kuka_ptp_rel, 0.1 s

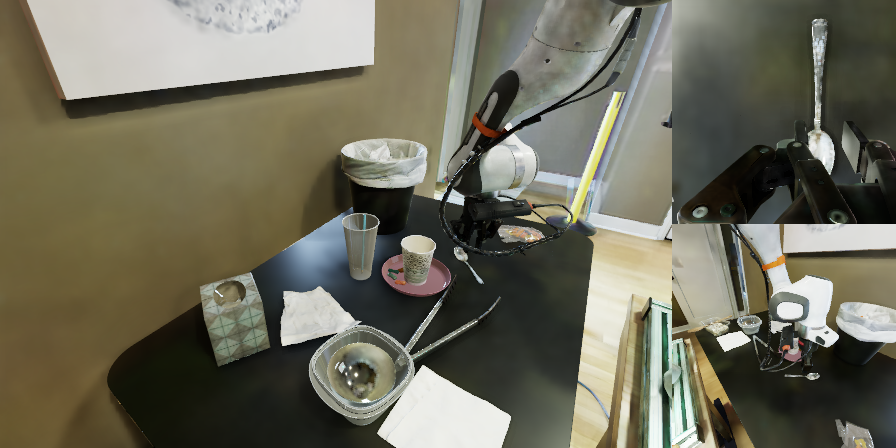R joints -5 31 -20 -131 21 160 2, 459 -254 67, 0 -6 -100, 70 71 -4, 32. Camera 224 569 568, 59 -65 -47, -75 -66 -4

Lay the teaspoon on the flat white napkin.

PTP_REL {A1 -0.48, A2 0.22, A3 0.46, A4 -0.06, A5 0.28, A6 0.25, A7 -0.42}
GRIP(31.9)
